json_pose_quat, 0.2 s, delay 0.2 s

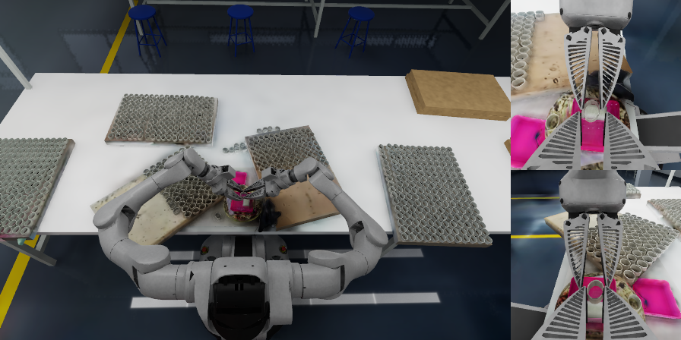R 466 -16 144, 0 78 -62, 100 0 0, 24. L 463 17 140, 0 -59 -81, -100 -2 1, 37. Camera -168 -18 1261, 57 -3 -82, -1 -100 2
{"right": {"position": [0.466, -0.016, 0.144], "rotation": [0.307, -0.637, -0.636, -0.308], "gripper": 0.024}, "left": {"position": [0.463, 0.017, 0.140], "rotation": [0.222, 0.679, -0.665, 0.216], "gripper": 0.037}}

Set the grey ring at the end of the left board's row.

{"right": {"position": [0.464, -0.014, 0.146], "rotation": [0.309, -0.636, -0.636, -0.310], "gripper": 0.020}, "left": {"position": [0.463, 0.017, 0.139], "rotation": [0.221, 0.678, -0.667, 0.216], "gripper": 0.038}}
